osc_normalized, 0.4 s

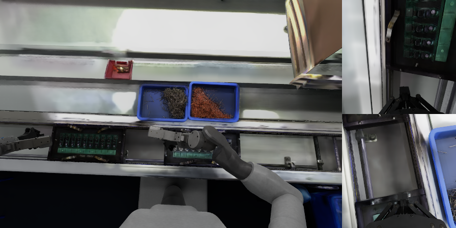R 310 53 75, 10 53 -84, 99 -12 4, 0. L 301 591 74, 33 -5 -94, -94 -12 -33, 0. Camera 217 8 917, 24 2 -97, 5 -100 -1

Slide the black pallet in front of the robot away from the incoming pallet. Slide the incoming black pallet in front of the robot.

[-0.080, 0.084, -0.035, -0.047, 0.039, 0.099, 1.00, -0.057, 0.080, -0.031, 0.061, 0.030, -0.074, 1.00]
